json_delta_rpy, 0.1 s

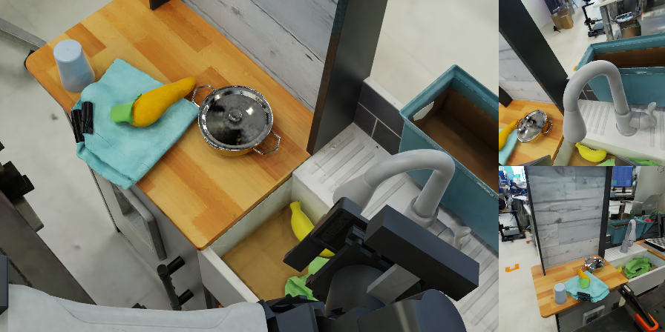R 577 -192 154, 78 50 -38, 38 -86 -35, 74. Camera 328 -326 822, 30 36 -88, 76 -64 0

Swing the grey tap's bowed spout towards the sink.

{"arm": {"position": {"x": -2.4, "y": -1.6, "z": 1.3}}}
